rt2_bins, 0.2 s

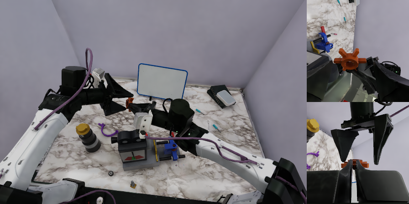R 272 104 338, 20 98 4, 54 -14 83, 7. L 303 134 336, 54 -75 -38, 9 -40 91, 81. Camera -77 5 810, 63 4 -78, 9 -100 3

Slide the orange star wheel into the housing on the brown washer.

0 128 128 128 128 128 128 255 122 134 132 128 127 128 18
